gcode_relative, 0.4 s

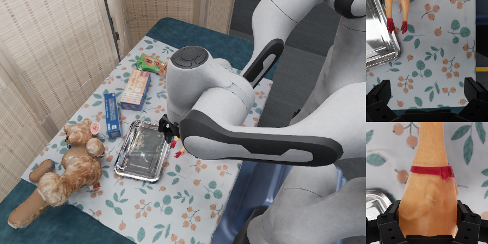R 409 52 108, -1 -2 -100, -99 14 0, 57. L 333 246 312, 1 1 -100, -100 1 -1, 85. Camera 154 593 981, 27 -51 -81, -88 -48 1

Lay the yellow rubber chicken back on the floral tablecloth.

T1 G91 G1 X-41.2 Y-33.8 Z-16.3 A0.6 B0.0 C-6.8 S17.3
